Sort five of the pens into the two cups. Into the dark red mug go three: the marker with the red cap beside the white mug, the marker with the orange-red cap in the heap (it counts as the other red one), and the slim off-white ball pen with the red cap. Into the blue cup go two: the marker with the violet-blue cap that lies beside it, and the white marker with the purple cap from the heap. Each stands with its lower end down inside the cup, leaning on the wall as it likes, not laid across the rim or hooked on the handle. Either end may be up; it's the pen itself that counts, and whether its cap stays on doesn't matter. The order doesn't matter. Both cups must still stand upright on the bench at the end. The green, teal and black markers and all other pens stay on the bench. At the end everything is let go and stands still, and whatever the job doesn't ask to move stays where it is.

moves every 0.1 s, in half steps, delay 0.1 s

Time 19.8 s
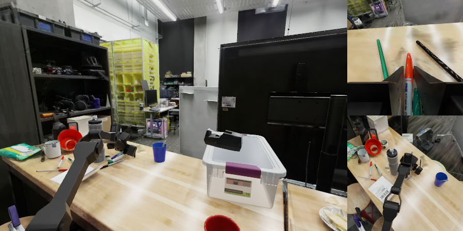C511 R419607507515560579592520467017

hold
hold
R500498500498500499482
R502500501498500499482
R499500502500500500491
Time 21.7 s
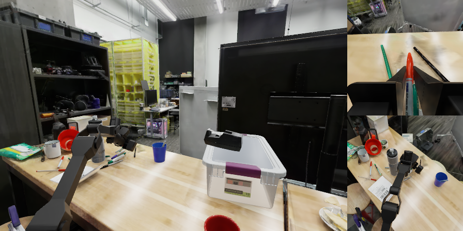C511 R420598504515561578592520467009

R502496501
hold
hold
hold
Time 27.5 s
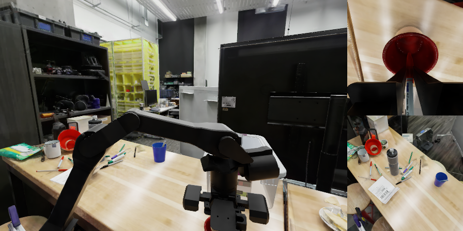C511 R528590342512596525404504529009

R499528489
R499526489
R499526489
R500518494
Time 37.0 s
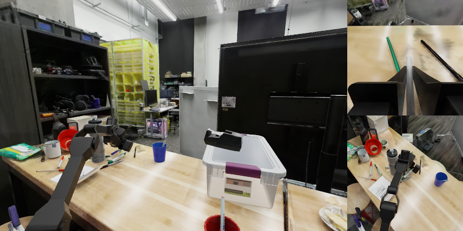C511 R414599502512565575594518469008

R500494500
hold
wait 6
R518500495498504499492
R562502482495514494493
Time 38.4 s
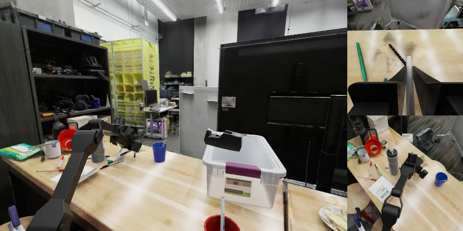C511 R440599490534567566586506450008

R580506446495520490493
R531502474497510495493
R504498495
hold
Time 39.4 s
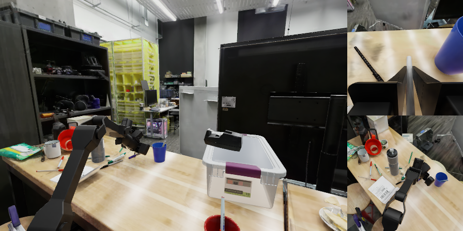C511 R450600484542566562582501442008

R502534501
R502532501
R500522500
R501510498
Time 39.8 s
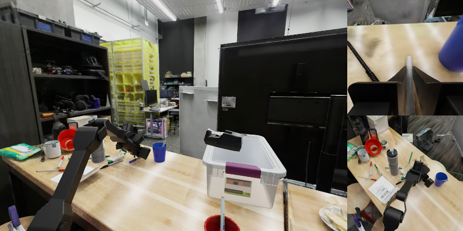C511 R451606484543566562582501442008

hold
R498502499500500500521
R498502499500500500521
R500502500500500500518
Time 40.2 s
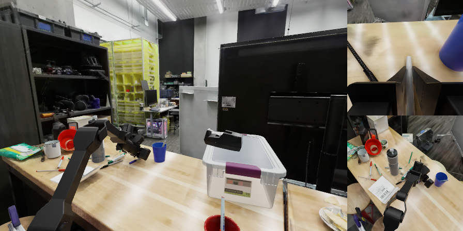C511 R451606483543566561582501442020

hold
hold
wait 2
R491502489497500501500
R487500481497500503500
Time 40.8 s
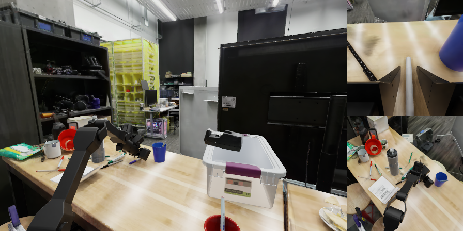C511 R450606483542567561582501442028

R483506476494500505500
R481506475494500505500
R483506474494500505500
R483506474494500505500
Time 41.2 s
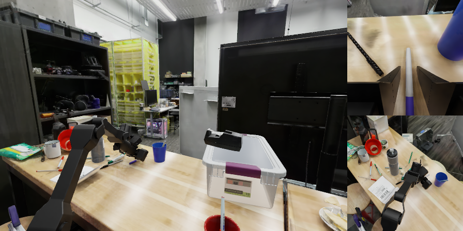C511 R447607479541569559582502442028

R486504479495500503500
R485504481495500503500
R484506478495500503500
R481506473494500505500
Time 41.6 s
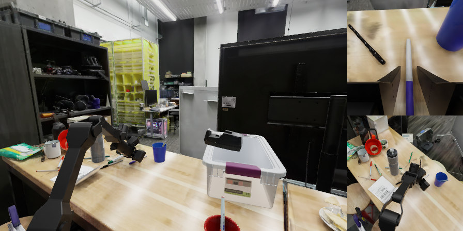C511 R444607474539572557582501442028

R483504474494500505500
R483504476494500505500
R484504478494500505500
R484504478
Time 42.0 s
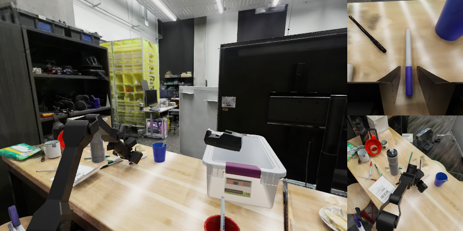C511 R440607469537575554582502442028

R490502486
R495504494
R500506500
R503506499498500499472
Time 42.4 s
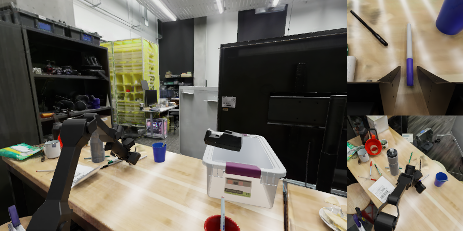C511 R438608467536576554582502442028

R501504498497500501472
R500502500500500500487
R498502499500500500491
R500502500500500500491
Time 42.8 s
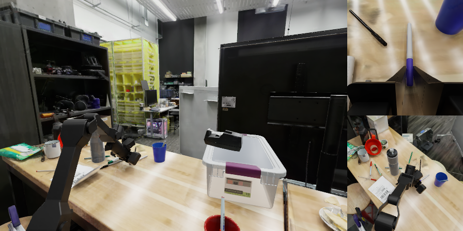C511 R439608467536576553582502442010

R500502500500500500491
R500490500
R501476498
R501470498
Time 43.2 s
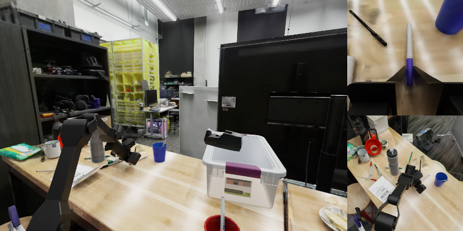C511 R439607467536577553582501442010

R500466500
R500468500
R500468500
R500476500
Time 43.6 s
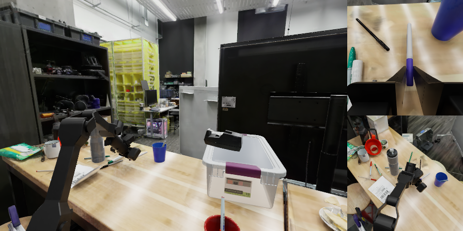C511 R439601467536576553582501442010

R500490500
hold
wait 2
R510484507506506506491
R536440524524520518491
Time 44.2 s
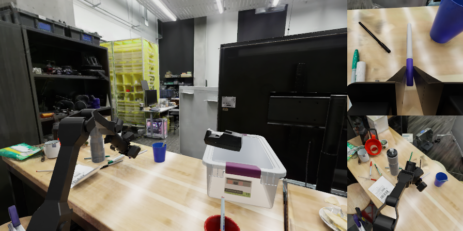C511 R439598467536576554581503441010

R570390539544538533491
R592350542560548544491
R598338529563548545491
R588356513555538538491
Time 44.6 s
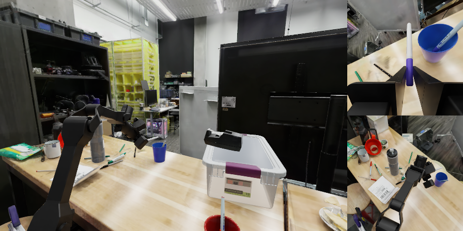C511 R454576475537565566558539429010

R558402504536524524491
R523460501515508511491
R502494501
hold
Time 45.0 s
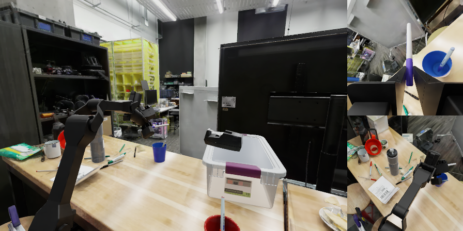C511 R464560476539556573540562432010

hold
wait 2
R500500500
R502500501501504504491
R501500503503506509491
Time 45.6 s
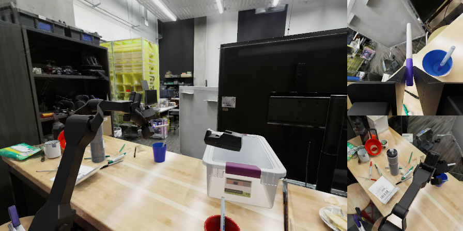C511 R464560476538556574540562432010

R503496503508508515491
R504496501510510522491
R506498502511514526491
R503496503512516529491
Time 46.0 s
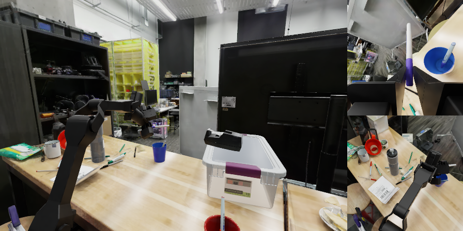C511 R464559477537557574525571434010

R503496503513518531491
R505496504516518536491
R505494504516520541491
R507496504516522543491
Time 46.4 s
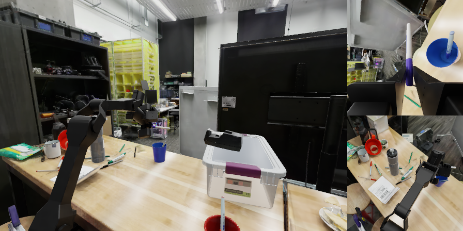C511 R465558477534557574502579439010

R507494504516524543491
R508494502517524545491
R506494502517524547491
R508492502516526549491
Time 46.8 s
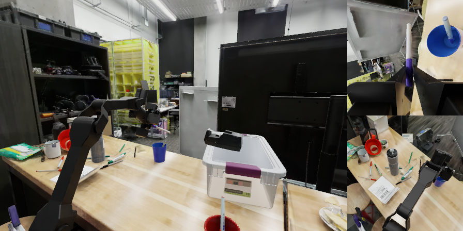C511 R467557478531558575468581451010

R506492502516526549491
R506494500516526549491
R506494502514524548491
R506494502512526548491
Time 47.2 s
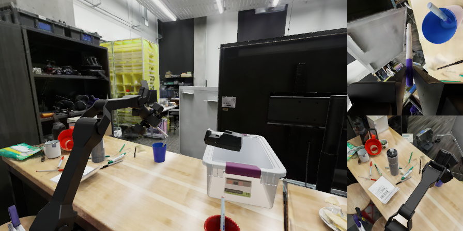C511 R469556478526559576434569469010

R506494500513526546491
R506496500513524544491
R506494500512522542491
R504494499510520541491
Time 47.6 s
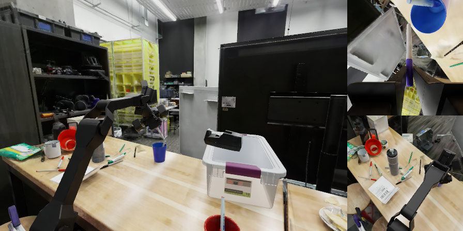C511 R470555477522560577411544491010

R504494499508520536491
R504496499506518533491
R503496499506516529491
R503496499505512525491
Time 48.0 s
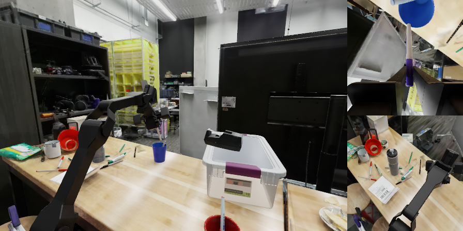C511 R471554477519561577403522506010

R503498499504510520491
R500498500504508514491
R502502501501504509491
hold
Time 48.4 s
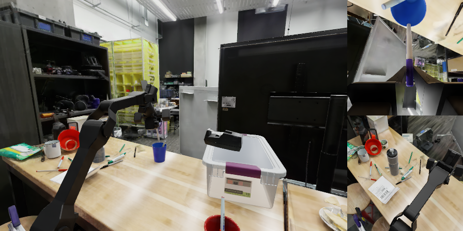C511 R471554477517561577402512513010

hold
hold
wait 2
R499512502
R501524503
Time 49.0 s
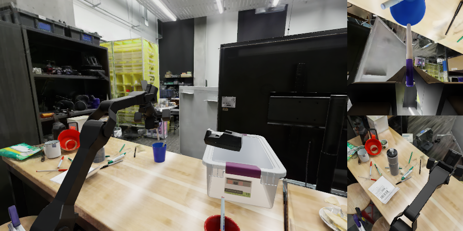C511 R472554477517561577401511513010

R501522503
R504520501
R504524501
R504530501
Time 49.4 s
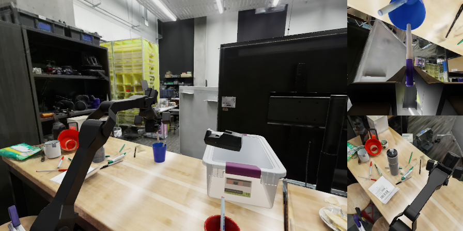C511 R472559477517561577401511513010

R504532501
R502528501
R502518501
R502520501
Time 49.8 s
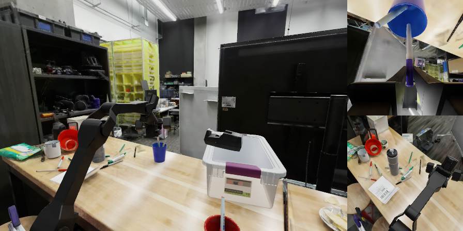C511 R472565477517561577401511513010

R504524501
R503530503
R504528501
R504530501
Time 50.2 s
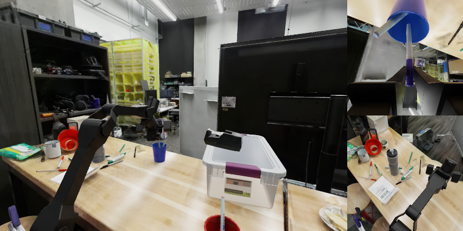C511 R473570477517561577401511513010

R502522501
R502522501
R504526501
R504528501
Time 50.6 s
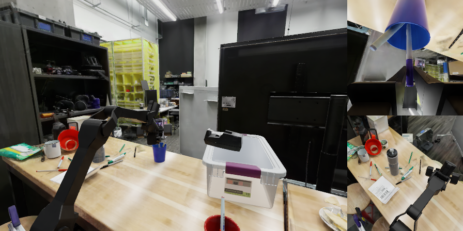C511 R474574478517561577401511513010

R504528501
R504528501
R501522503
R499510502
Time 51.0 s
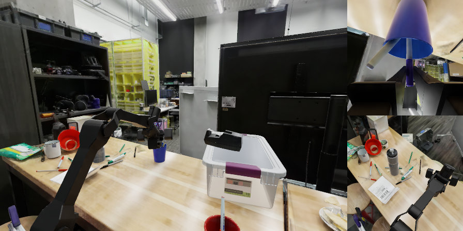C511 R474580478517561577401511513010

hold
R501500498498500499514
R501500498500500500514
R500502500501500498513
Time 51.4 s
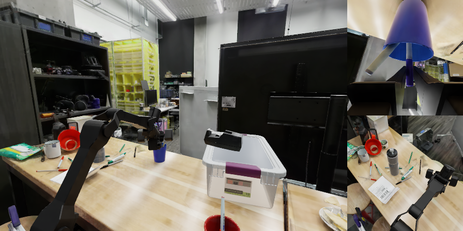C511 R474581477517561577401511513026

hold
hold
hold
hold
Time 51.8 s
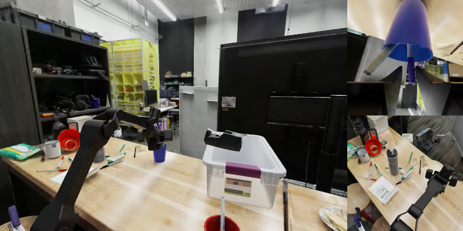C511 R474581478517561577401511512023

R501490492
R498478487
R497474482
R497476482
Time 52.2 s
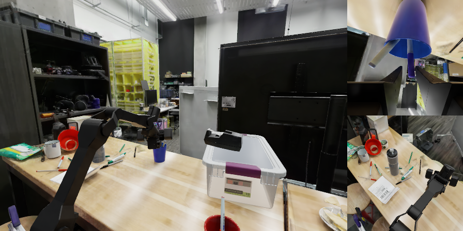C511 R474578476517561578401512513023

R496482486
R496482486500500500517
R497478484500500500517
R497480484497500501507
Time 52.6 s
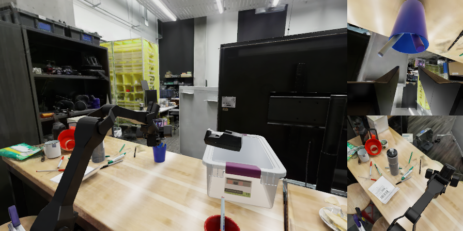C511 R474573473517561578402512513038

R499488491
R499496497
hold
hold
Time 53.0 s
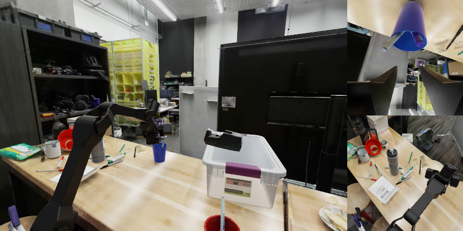C511 R473571472517562577401511513040

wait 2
R498500499501498498500
R489500501500496494500
R477504501497490489500
R466504502495484484500
R455502503492478479500
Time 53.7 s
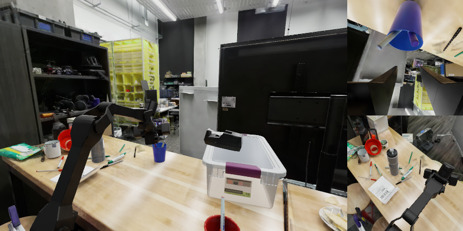C511 R470571472516561577402516507040

R448502500491476474500
R437504499491470470500
R431504499490466465500
R425504497491464462500
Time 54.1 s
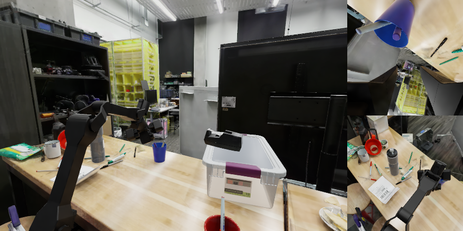C511 R459571472512563576407534487040

R422504494492460460500
R417506491490458457500
R416504488491456455500
R415506484490454453500
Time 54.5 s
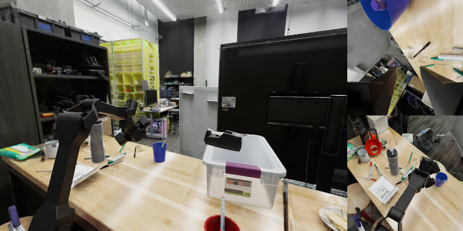C511 R443572471508565575428556459040

R414506481492452453500
R415508477494450454500
R416508473494450454500
R421504473495452455500
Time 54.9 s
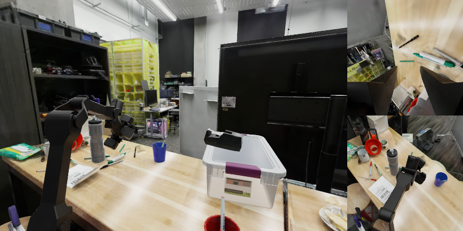C511 R425573467502568573466570437040

R425506472495452455500
R428506469497454455500
R432506468497456457500
R441508469497458461500
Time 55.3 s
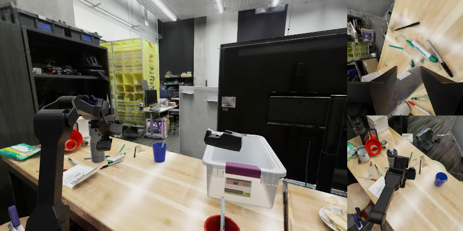C511 R410573462498570571512571431040

R446506470498460466500
R452506472500464468500
R458504474501468471500
R465504477500474475500
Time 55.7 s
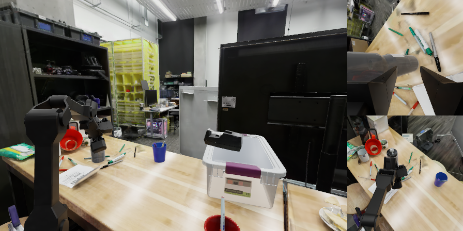C511 R399574456494572569546564438040

R474504481500480481500
R481504488500484487500
R490504493501490492500
R497500497
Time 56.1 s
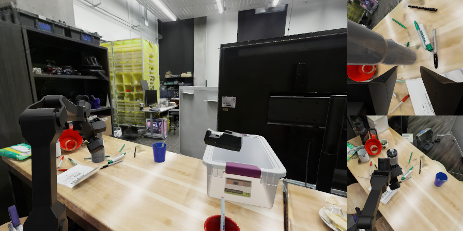C511 R394575453493573568561557445040

hold
hold
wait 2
R496502501499498497500
R479506506500490494500
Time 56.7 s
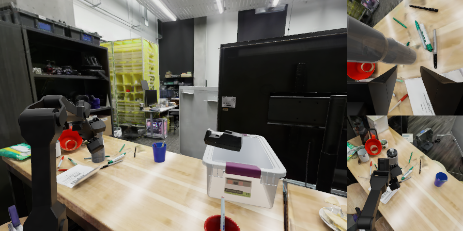C511 R393575452493573568563556446040

R463514509500478485500
R444522512501466477500
R426528514503458471500
R414532515506454468500
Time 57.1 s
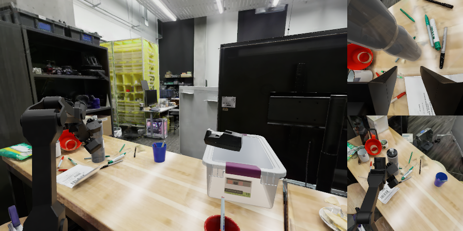C511 R385578454490573567577549459040

R405540510505448466500
R401542507505446464500
R401544502508444463500
R400546498509444465500
